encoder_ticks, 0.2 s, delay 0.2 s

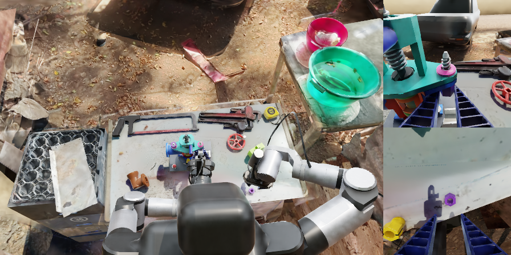R joints -63 -81 74 -125 -78 68 -7, 256 -262 79, 0 0 -100, -35 -94 0, 39. L joints -45 16 -82 -99 -43 90 -5, 430 -32 138, 98 -7 -18, -7 -100 0, 25. Camera 18 17 1204, 44 -1 -90, -6 -100 -2
1333,1126,2890,627,1161,2826,1963,39,1534,2228,1115,925,1562,3075,1994,25

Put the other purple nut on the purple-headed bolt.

1351,1136,2903,636,1186,2809,1958,40,1534,2228,1115,925,1562,3075,1994,10
